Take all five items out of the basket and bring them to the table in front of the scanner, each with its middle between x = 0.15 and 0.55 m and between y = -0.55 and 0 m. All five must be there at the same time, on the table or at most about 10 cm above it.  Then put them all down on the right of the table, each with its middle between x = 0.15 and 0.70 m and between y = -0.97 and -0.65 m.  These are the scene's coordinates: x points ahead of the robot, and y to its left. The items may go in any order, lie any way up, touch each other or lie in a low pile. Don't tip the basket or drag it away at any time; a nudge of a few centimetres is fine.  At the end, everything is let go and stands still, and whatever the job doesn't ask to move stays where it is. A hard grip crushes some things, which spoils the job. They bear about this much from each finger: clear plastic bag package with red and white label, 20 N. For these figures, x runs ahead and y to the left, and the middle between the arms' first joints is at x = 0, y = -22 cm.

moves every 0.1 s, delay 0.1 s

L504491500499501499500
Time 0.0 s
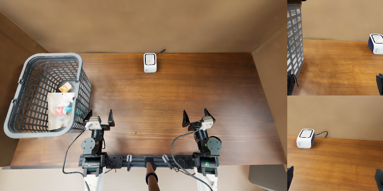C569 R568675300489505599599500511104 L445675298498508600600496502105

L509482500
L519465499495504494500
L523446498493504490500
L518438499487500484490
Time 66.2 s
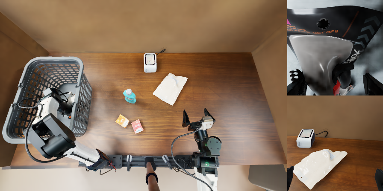C569 R568675300489506599599500511104 L394713303504600506598497479072

L500499500500500500460
L500499500500500500476
L500499500500500500479
L500499500500500500479
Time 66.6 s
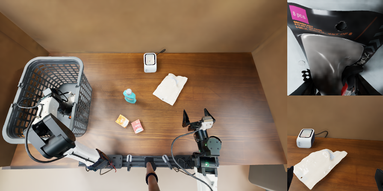C569 R568675300489506599599500511104 L394713303504600506598497479048

L499499500500500500479
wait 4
R500490501498499501500 L499489501
R500481502496499502500 L499478501
R499479504491497505494 L496459503503500502490
R497482506488495508494 L493443506506500504490
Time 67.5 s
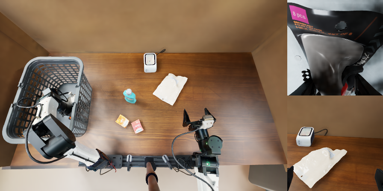C569 R568673301489511599599502511102 L395709301506600504598495479048

R495497509482492514484 L493433506509499505490
R493507511479490519487 L493429505511498506490
R490515512477488524479 L496429504512499506490
R487517512477487528485 L497429503513498506490
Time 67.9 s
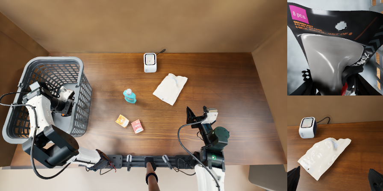C569 R569676304483530594598517513083 L394689302501599511598501479048

R486518512478487531483 L500430502514499506490
R486517513479487533490 L502430501514500506490
R486516513481488534495 L509430500514503506490
R486513514484488534500 L513431501514505507490
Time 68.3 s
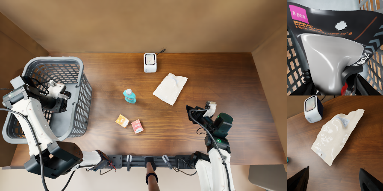C569 R568687308463548579586550510062 L396665301494597523597511480048

R486512514485489535500 L526436501513510508490
R487511514485489536500 L536439502512515509490
R488510513486490536500 L554452502510524508490
R489509513487491535500 L564463502508529509490
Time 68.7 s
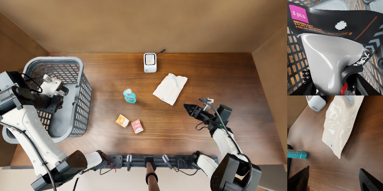C569 R565697312439548564562579500062 L405644299489593536594522473048

R489507513489492532500 L571481501504534507490
R489507513491493530500 L572494500502536506490
R488508513493494525500 L570511498498537505490
R485511511492495522500 L568524498494537505490
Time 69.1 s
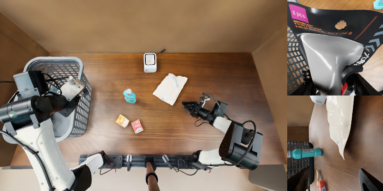C569 R562705317422533554533594490062 L433636298499589546571532438048

R485508508494496517500 L565531499493537505490
R484506505495497513500 L562535500493536505490
R488501502495497509500 L561539498492536506490
R490501496494498508500 L561542497492536506490
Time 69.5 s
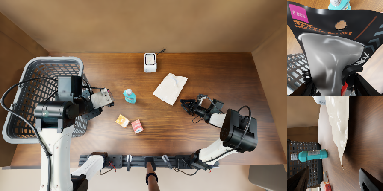C569 R560708321419526552525596490062 L454645297513592538542529414048

R493500495496498506500 L562547497492536507490
R494500495497498504500 L563551497492536507490
R493501494497497504500 L564556497491534508490
R493501494498497504500 L564560496490533509490
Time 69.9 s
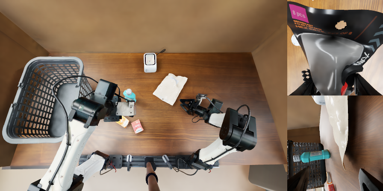C569 R559708321418525552521597487062 L479660294522595523497524403048

R495501496499498503500 L562562495490531510490
R497500497 L561563494491530511490
R498500498 L559565494491529511490
R499500498 L558566493492528512490
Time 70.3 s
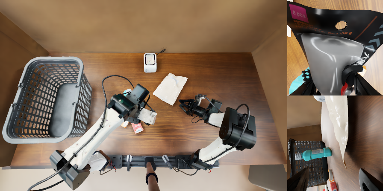C569 R558708320417523550519597486062 L498676293520597509466516407048

L554566493492525511490
L553561496494523510490
L546554500496519507490
L540551501498515505490
